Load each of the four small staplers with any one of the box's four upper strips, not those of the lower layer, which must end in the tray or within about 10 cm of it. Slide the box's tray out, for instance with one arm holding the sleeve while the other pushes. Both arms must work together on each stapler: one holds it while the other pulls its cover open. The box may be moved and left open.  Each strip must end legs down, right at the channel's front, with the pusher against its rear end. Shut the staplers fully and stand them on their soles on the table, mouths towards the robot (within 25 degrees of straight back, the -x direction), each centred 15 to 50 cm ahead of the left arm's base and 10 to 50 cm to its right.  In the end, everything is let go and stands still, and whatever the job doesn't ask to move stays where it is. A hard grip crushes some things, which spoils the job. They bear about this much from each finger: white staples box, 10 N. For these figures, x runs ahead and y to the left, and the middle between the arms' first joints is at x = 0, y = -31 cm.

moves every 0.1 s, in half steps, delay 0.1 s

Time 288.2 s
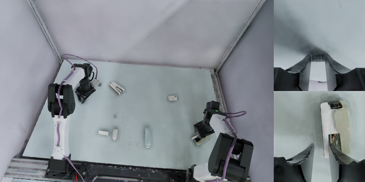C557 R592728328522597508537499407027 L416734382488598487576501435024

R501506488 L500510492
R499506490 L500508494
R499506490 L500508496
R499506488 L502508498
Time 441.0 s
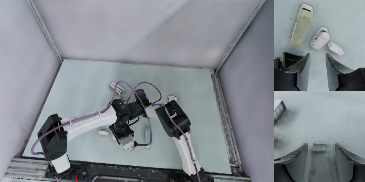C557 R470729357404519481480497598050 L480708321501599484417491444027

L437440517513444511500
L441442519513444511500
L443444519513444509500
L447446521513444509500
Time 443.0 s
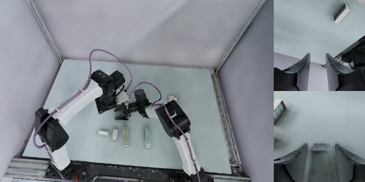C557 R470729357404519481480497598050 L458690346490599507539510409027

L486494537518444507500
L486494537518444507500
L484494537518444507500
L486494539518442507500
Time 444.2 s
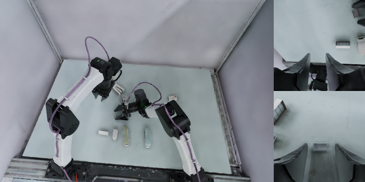C557 R470729357404519481480497598050 L454690363478596517591527469027

L495502548526444505500
L499508550528444504500
L501510552530444504500
L505516556532444502500
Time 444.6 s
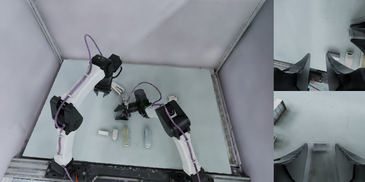C557 R470729357404519481480497598050 L454692370473594520596528497027

L509518560534444502500
L518524565536444500500
L522528571538444500500
L530534572540446500500
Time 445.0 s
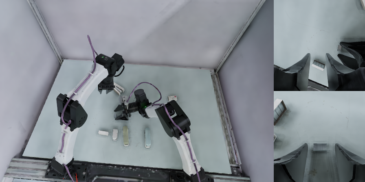C557 R470729357404519481480497598050 L456696377468592523593526525027

L538538574542448500500
L546542572542452498500
L550544569540456498500
L556542567540462496500
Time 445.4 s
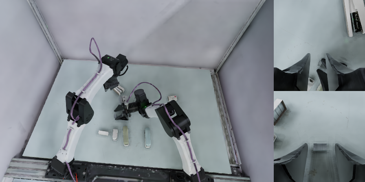C557 R470729357404519481480497598050 L461703387463589527584519551027

L556536565540466496500
L547530556536472498500
L532512538528480500500
L523508527526484501500
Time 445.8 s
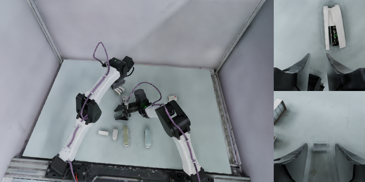C557 R470729357404519481480497598050 L468711396462586534575506566027

L519506519524486499500
L519506519526488499500
L523476527530494494500
L524452529530496496500
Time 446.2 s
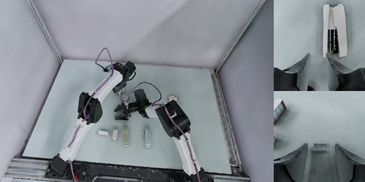C557 R470729357404519481480497598050 L469722396459585532570507571027

L519444523524498499500
L513454511516498503500
L508468504510500507500
L506492498503500512500
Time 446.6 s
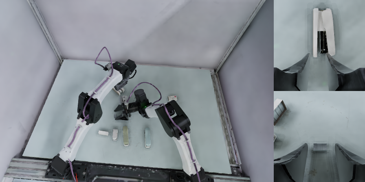C557 R470729357404519481480497598050 L471717400462584539568497573027

L506512496499502514500
L506516496499502514500
L499512486497504514500
L497496488499504512500
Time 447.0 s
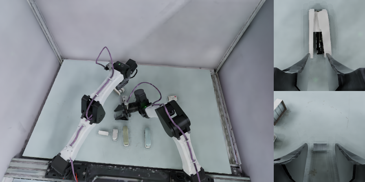C557 R470729357404519481480497598050 L472719401461584538568498573027

L502486494505504510500
L504486496505504510500
L504488496505504510500
L504488498504502508500
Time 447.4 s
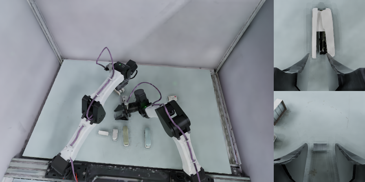C557 R470729357404519481480497598050 L472719400460584537568500573027

L502490500504502506500
L498496502
L494502502
L496504500
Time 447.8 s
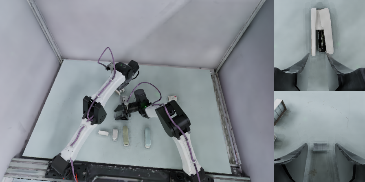C557 R470729357404519481480497598050 L473717400458582540569500572027

L498506500
L498506500
L498506500
L500504500
hold
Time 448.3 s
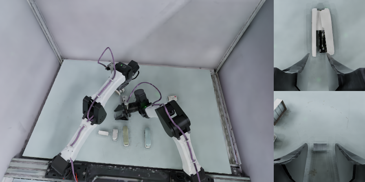C557 R470729357404519481480497598050 L472717400457581540569501572027

hold
R500498500 L494514502496504500500
R500494500 L488526507492508502500
R498494498 L484532505490508503500
R498494496 L482524507492508500500
R498494498 L485510513
R500494500 L491484523507500490500
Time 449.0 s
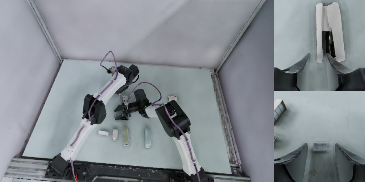C557 R470729357404519481480497598050 L471726398454582535571511569027

R500494498498500498460 L489490523505498490500
R500494500498500498460 L489496521506496492500
R500494500500500498461 L487500515502496494500
R500496500500502498487 L486504509500498494500
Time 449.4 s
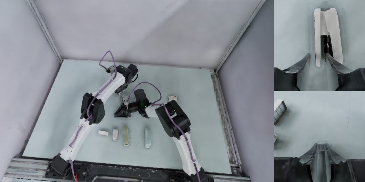C557 R470729357404519481480498598009 L470726399455582536571508570027

R500494502 L488504507
R500494502 L488504507
R498494502 L488504507
R498494502 L488504507
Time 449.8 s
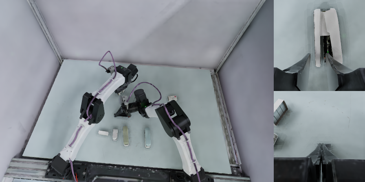C557 R470729357404519480480499598000 L470726400455582537571508570026

R502490502 L488504507
R504484502500500500500 L488504507
R506480502 L490504505
R506476502 L494504498
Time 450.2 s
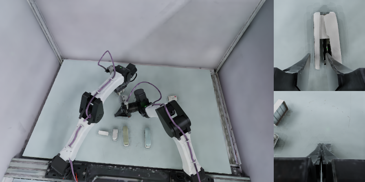C557 R470729357404520481480501598000 L469726401456582537571506570026

R504476502 L498504496
R504474504506500504500 L498502494
R502472506508500504500 L498502494
R504474506508500504500 L498502494
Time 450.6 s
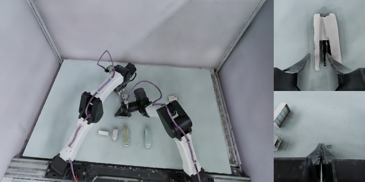C557 R470726356404521480480502598000 L469726401457582537571505571026

R504480504506498504500 L498502494
R504488504506500504500 L498502496
R502494504 L498502496
R502494504
